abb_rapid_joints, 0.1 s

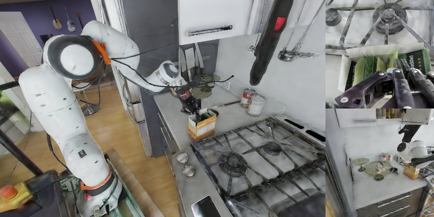R joints 3 3 -2 -124 -51 114 -43, 526 -155 135, -3 -72 -69, -95 23 -21, 4. Camera 50 -480 589, 50 66 -56, 75 -65 -10
MoveAbsJ [3.0,2.6,-1.8,-124.1,-50.8,113.5,-42.9], vmax, fine, tool0;
g_MoveTo 4.1;

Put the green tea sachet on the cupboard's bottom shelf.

MoveAbsJ [3.2,0.2,-1.6,-123.7,-49.4,111.5,-45.3], vmax, fine, tool0;
g_MoveTo 0.0;
